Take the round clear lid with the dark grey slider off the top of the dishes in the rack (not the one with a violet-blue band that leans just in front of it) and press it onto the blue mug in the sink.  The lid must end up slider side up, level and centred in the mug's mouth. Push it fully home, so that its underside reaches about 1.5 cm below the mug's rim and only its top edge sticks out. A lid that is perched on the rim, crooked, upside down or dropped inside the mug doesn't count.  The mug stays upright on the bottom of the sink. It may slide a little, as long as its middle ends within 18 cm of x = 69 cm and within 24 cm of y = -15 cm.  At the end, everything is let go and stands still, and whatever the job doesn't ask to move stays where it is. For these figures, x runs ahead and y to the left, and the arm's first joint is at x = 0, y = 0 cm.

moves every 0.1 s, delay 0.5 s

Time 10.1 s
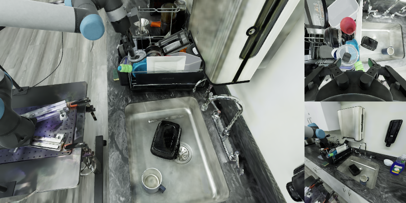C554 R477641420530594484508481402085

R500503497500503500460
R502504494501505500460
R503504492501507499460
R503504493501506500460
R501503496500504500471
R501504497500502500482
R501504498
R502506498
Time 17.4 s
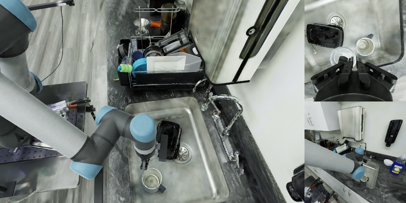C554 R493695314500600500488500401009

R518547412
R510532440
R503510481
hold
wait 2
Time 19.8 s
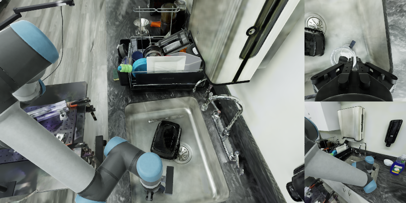C554 R498711291500600500488500401014

R500493508500500500522
R501495511500500500537
R502495511500500499525
R503496512500500500517
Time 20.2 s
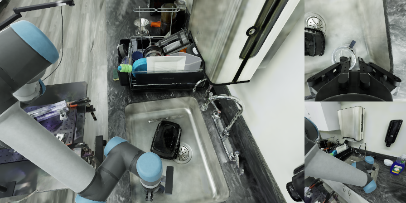C554 R498711291500600500488500401022

R502496510500500500508
R501498509
R501498507
R501498508
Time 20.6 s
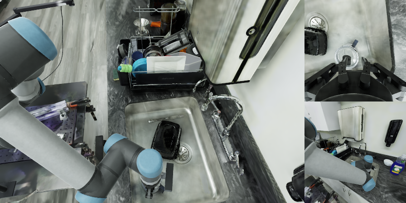C554 R498709294500600500488500401049

R502497507
R502497507
R501498506
R501498503
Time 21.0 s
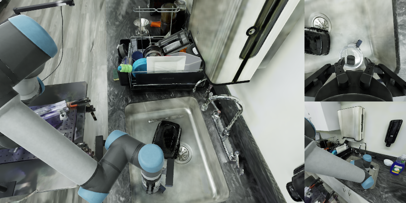C554 R498709298499600501488501401062

R501499501
R501500500
R501502500
R500503500
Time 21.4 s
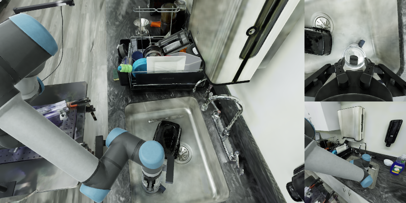C554 R498709300499600501488501401062

R500504500
R500503500
R500504500
R500503500
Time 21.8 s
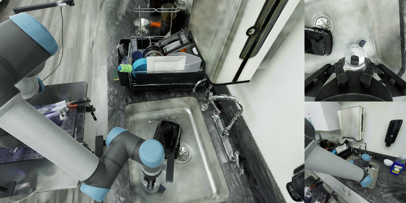C554 R499710301500600501488500401062

R500504500
R500503500
R499504500
R499503500
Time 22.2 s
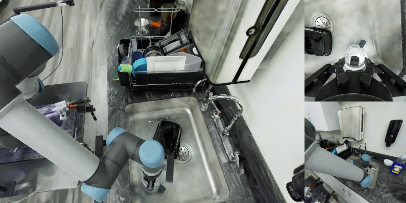C554 R499711301500600500488500401062

R499503500
R500504500
R500504500
R499505500
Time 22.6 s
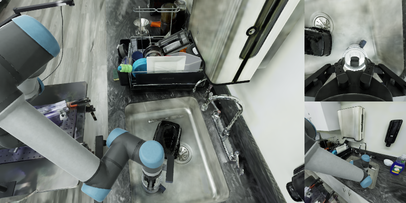C554 R499712301500600500488500401062

R500503500
R500502500
hold
hold
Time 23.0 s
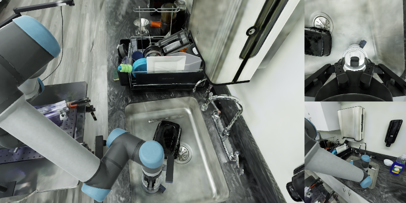C554 R499712301500600500488500401062

hold
R499502500
R499503500
R499502500
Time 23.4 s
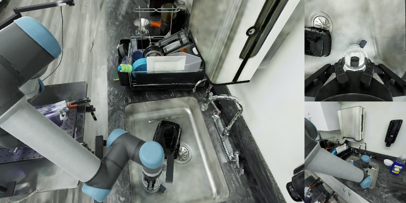C554 R499713301500600500488500401062

R499502500
R499502500
R499502500
R499502500
R499502500
R499502500
R499502500
R499502500
R499502500
R499502500
R499502500
R499502500
R499496500
R499490500
R499485500500500500523
R500482499499500500523
R501481499499500500521
R501481499500500500508
R501481499
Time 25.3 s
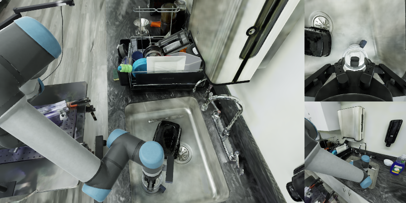C554 R499713301500600500488500401062

R501480499
R502479499
R502479498
R502479498
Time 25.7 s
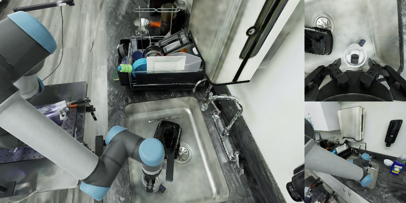C554 R498708301499600500488500401085

R502480499
R502485499
R502491499
R501495498
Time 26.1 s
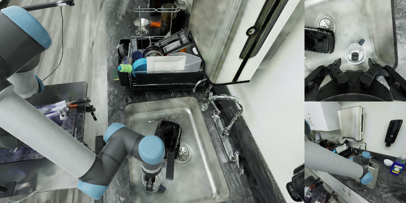C554 R498702301499600501488501401085

R501496498
R501496499
R501497499
R501498499
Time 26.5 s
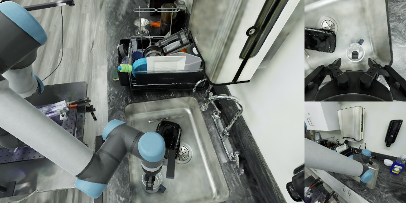C554 R498697301499600501488501401085

hold
hold
hold
hold
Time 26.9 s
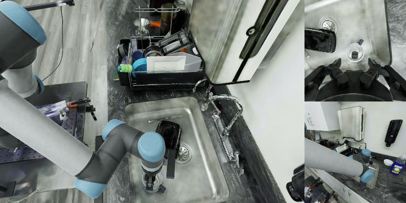C554 R498697301499600500488500401085

hold
hold
hold
hold
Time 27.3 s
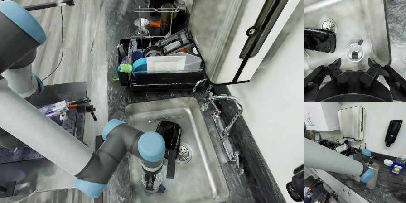C554 R499696301500600500488500401085

hold
hold
hold
hold
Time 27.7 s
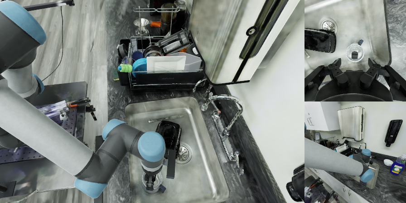C554 R499696301500600500488500401085

hold
hold
hold
hold
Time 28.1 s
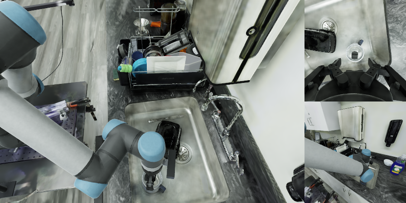C554 R499696301500600500488500401085

done
